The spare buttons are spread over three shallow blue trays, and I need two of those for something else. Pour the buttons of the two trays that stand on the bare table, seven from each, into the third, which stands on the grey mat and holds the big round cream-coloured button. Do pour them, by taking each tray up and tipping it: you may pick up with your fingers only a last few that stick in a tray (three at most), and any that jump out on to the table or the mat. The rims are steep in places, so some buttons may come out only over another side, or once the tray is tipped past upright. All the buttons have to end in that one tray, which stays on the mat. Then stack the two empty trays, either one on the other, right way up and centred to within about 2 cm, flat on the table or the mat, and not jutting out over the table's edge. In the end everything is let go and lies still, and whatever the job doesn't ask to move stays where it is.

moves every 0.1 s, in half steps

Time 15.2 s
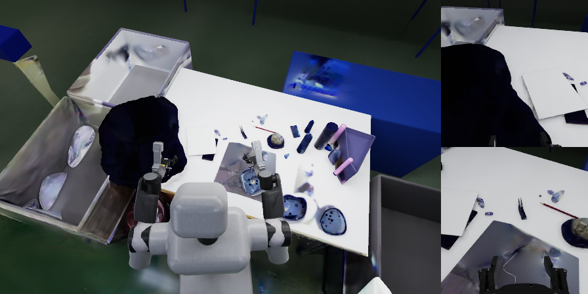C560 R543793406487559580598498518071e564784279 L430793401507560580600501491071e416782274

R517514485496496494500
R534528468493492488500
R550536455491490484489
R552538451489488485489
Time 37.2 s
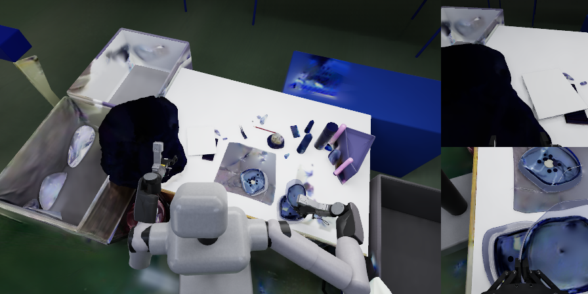C560 R599819337447581526535493594003e610728254 L430793401507560580600501491071e416782274

R559512469499488482498
R570514464499488478498
R547510476499492484498
R547508476497492486498
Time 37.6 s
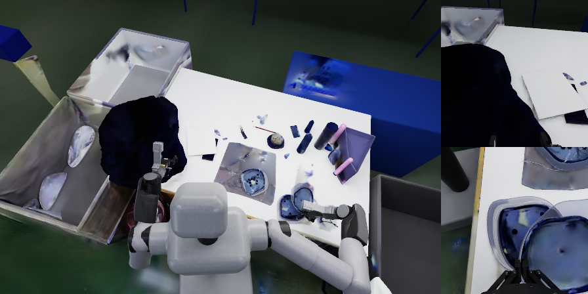C560 R610821332456587521526490596003e610727253 L430793401507560580600501491071e416782274

R559510469497488482498
R570512464497486478498e496506494
R547508478499492486498e496510494
R547506482501492488498
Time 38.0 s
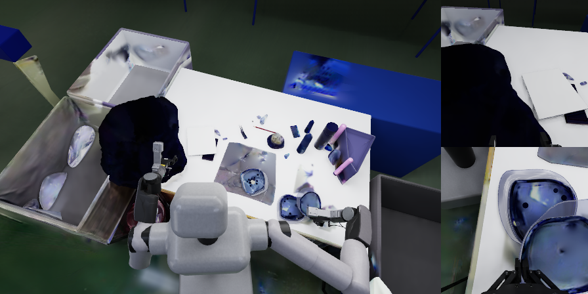C560 R621823326464592517516488598003e610727253 L430793401507560580600501491071e416782274

R561508475499486482498
R571510470497486480498
R545506480497492488498
R547506478495490486498
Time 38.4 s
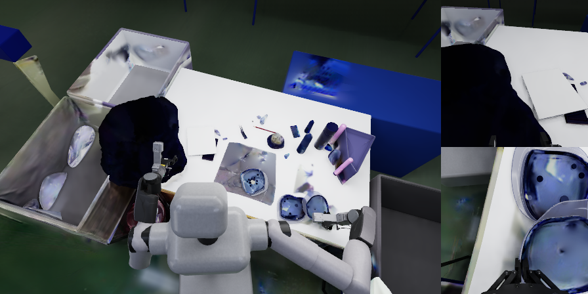C560 R631825321474596512506489599003e610727254 L430793401507560580600501491071e416782274

R561510473495484480498
R565510473495484480498e498512502
R565508473495484480498e498516502
R565508477495484480498
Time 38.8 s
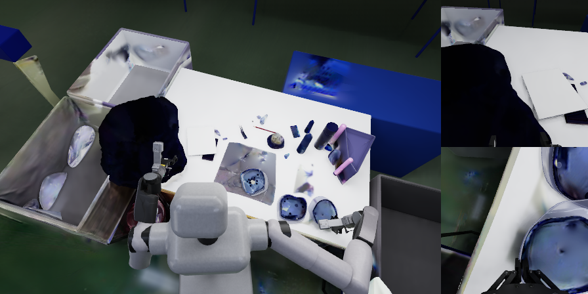C560 R645827315487599506492493599003e610728255 L430793401507560580600501491071e416782274

R557508479495486482498
R547510484495488484498
R537512486495490488498
R531512488496490490498
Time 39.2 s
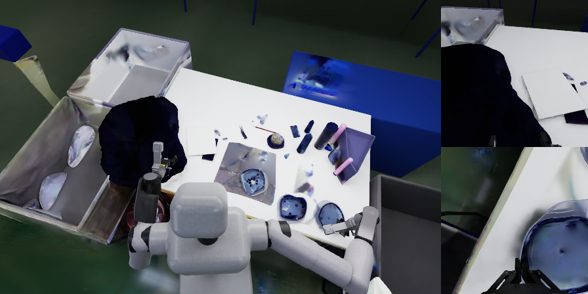C560 R654829312497600502483498598003e611728256 L430793401507560580600501491071e416782274

R526510491496492492498e498514504
R520508493498494494498e498514502
R510504498
R504508498
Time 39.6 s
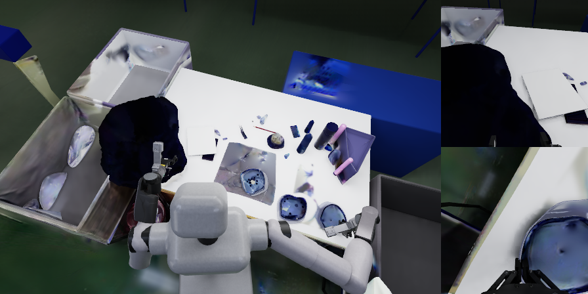C560 R657831311500600500479500598003e611730257 L430793401507560580600501491071e416782274

R502512498
R502514498
R502512500
R502510500
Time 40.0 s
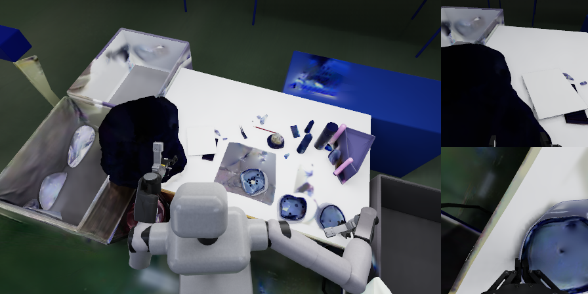C560 R657833311500600500479500598003e611731258 L430793401507560580600501491071e416782274

R502510500
R502506500
R502502498
hold
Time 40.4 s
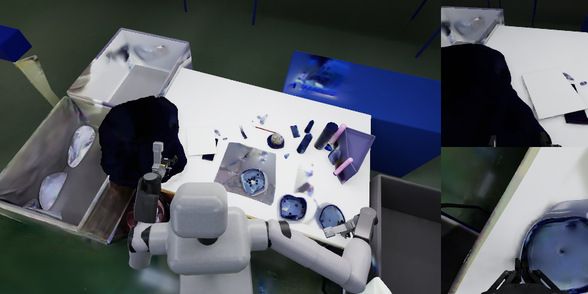C560 R657834311500600501479499598003e611731258 L430793401507560580600501491071e416782274

hold
R504502498
R504502498
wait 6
R500498498500500500514
R500498494500500500505
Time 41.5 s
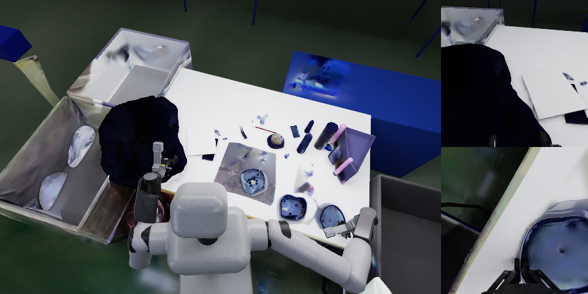C560 R657834310500600500479500598007e611731258 L430793401507560580600501491071e416782274

R498494496
R498488498
R498472502500500502507
R496460500500500502508
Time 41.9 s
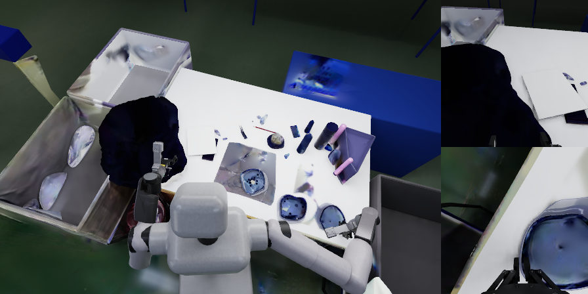C560 R657830310500600500479500598009e611730257 L430793401507560580600501491071e416782274

R481462515502488500507
R463472524502474500500
R450480533500466500500
R446486537500464500500
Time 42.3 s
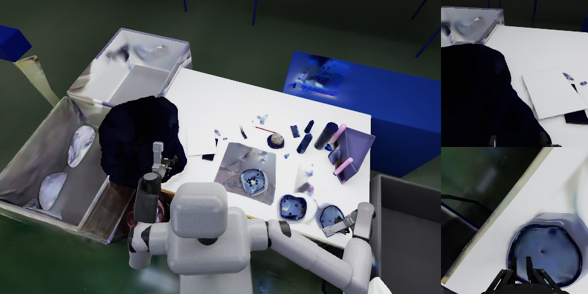C560 R650825315501600500462500593013e610728255 L430793401507560580600501491071e416782274

R444488539500464502500
R444488539500464502500
R446490541502462500500
R444492541502462500500
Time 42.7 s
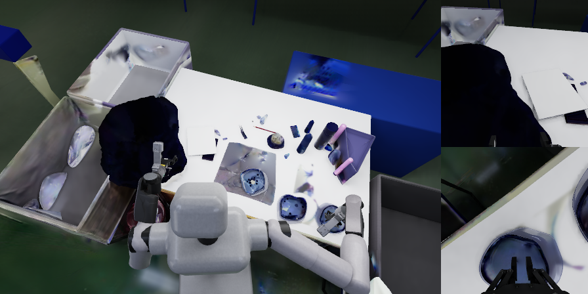C560 R640824322501600500440501580013e611728256 L430793401507560580600501491071e416782274

R442496541500464502500
R440496543500462502500
R442498541500462502500
R444498539502464502500
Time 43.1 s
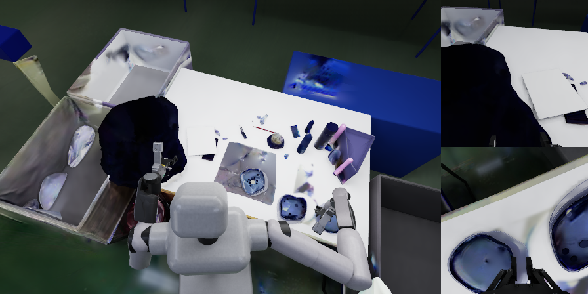C560 R630823329501600499422501562013e612727259 L430793401507560580600501491071e416782274

R463498526502478502500
R467500522500482502500e509486520
R469502522500480500500e511482523
R469502520500480500500
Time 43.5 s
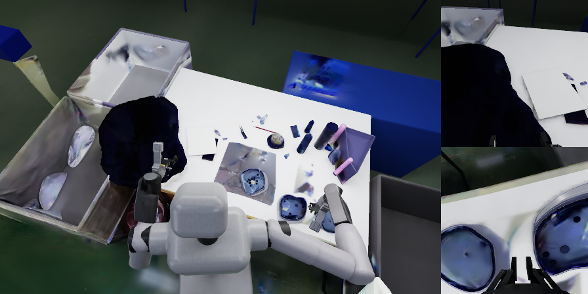C560 R624824334500600500414500551013e614726263 L430793401507560580600501491071e416782274

R475502513500484502500
R482500509500490502500
R486502509500492500500
R486504509500492500500
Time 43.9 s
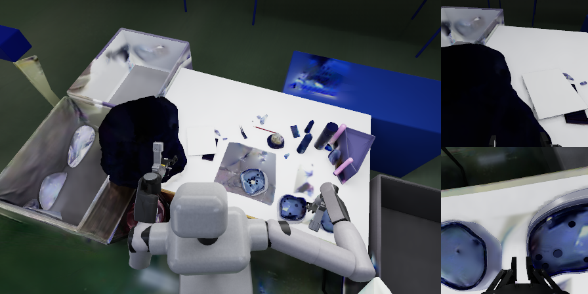C560 R621824335500600500410500545013e615725265 L430793401507560580600501491071e416782274

R483504511500492502500
R485504511500492502500e507488516
R485504511500492500500e507488516
R490504504500492500500
